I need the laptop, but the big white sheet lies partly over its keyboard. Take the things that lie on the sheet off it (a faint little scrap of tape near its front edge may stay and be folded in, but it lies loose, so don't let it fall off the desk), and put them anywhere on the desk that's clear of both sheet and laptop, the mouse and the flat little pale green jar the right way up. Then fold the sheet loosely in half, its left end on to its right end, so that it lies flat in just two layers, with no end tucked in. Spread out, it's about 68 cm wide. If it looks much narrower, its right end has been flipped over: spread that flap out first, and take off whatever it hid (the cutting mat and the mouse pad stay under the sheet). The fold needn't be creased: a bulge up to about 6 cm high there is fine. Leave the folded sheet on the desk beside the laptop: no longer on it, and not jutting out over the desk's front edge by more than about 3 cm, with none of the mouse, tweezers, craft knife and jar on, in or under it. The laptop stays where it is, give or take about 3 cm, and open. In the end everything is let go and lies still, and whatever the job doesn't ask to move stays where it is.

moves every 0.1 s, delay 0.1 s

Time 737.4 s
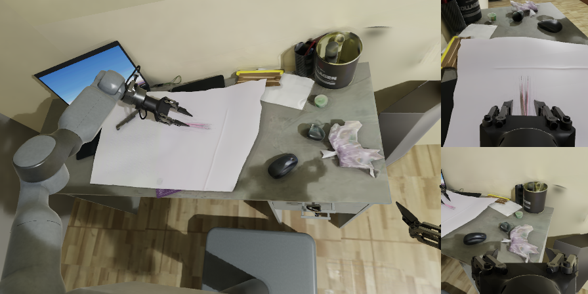C563 R562656283474558578595500532090e546621141 L418706370572566481474499403042e360620302

L501508497
L500508497
L501508498
L501508498500499500500
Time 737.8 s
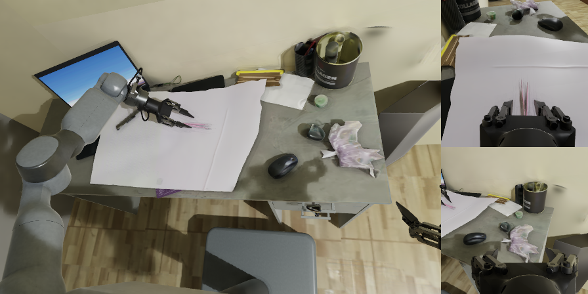C563 R562656283474558578595500532090e546621141 L419708370572566480474499403042e360622302

L500507498
L498505497499500500460
L499503498499500500460
L500502499500500500472
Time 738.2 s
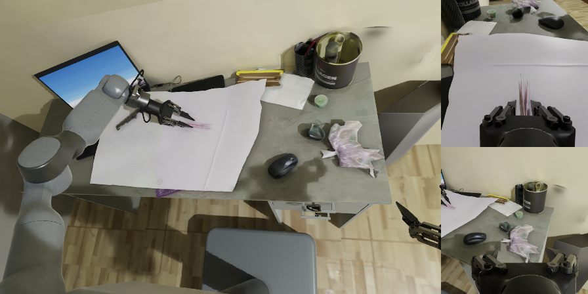C563 R562656283474558578595500532090e546621141 L419710369572566481475499403009e360622302

L500501499500500500492
L499501498
L498501499
hold
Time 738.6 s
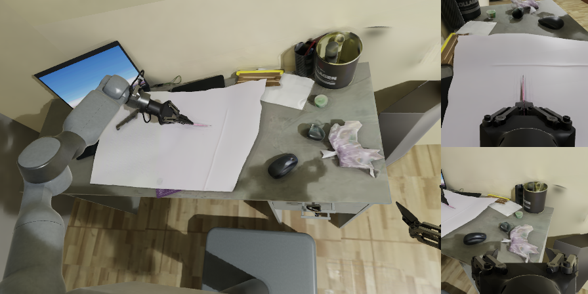C563 R562656283474558578595500532090e546621141 L419710369573566481475500403004e358621301

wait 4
L504485499500495500498
L509469499500490500498
L522469494500491499498
L536481489500493499498
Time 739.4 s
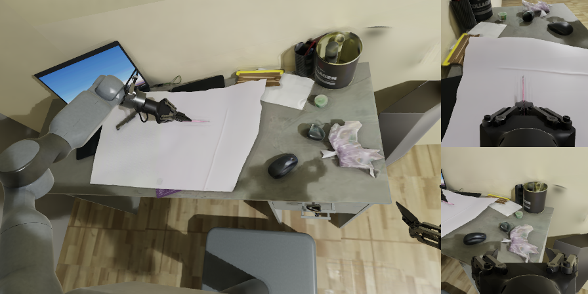C563 R562656283474558578595500532090e546621141 L422702370574566491489500401004e350616298

L539488485500493499498
L523490490500496499498
L524494490500496499498
L531497493500493500498e494505495
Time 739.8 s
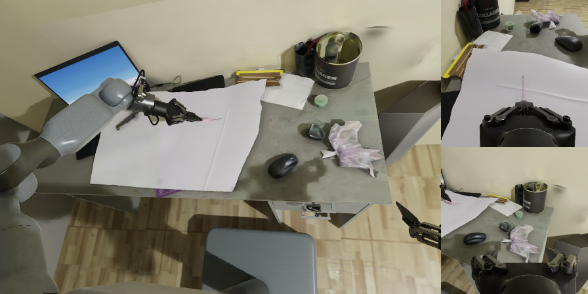C563 R562656283474558578595500532090e546621141 L433700367575566499499499400004e345613295

L539496488500494500498e496508496
L528497491500496499498
L526498491500496499498
L530499493500492499498
